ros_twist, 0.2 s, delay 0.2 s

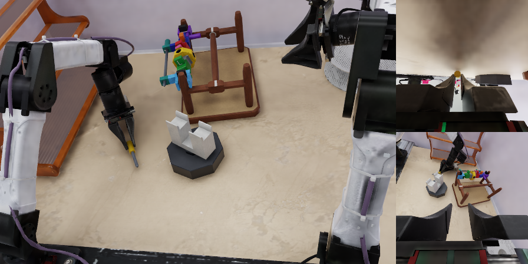R 383 -221 252, 20 96 -20, 96 -14 25, 42. L 327 180 19, -41 -21 -89, 49 -87 -2, 15. Camera -250 -196 701, 65 21 -73, 14 -98 -16

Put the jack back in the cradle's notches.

right_twist: {linear: {x: 0.000, y: 0.000, z: 0.000}, angular: {x: 0.00, y: 0.00, z: 0.00}}
right_gripper: {position: 0.042}
left_twist: {linear: {x: -0.001, y: 0.002, z: -0.002}, angular: {x: -0.01, y: 0.00, z: 0.00}}
left_gripper: {position: 0.034}
